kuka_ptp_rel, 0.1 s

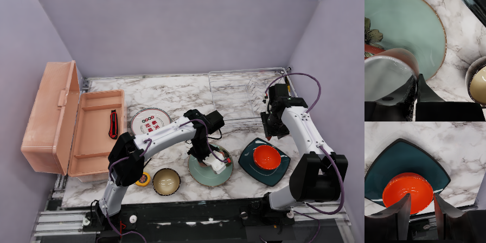R joints -4 85 72 -60 11 -7, 278 -357 137, 25 -19 -95, 1 -98 20, 34. L joints -58 120 106 -74 26 83, 194 -61 104, -33 -27 -91, -64 77 0, 6. Camera -154 17 924, 55 -1 -84, -3 -100 -1

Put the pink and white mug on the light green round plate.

R: GRIP(33.9)
L: GRIP(0.0)
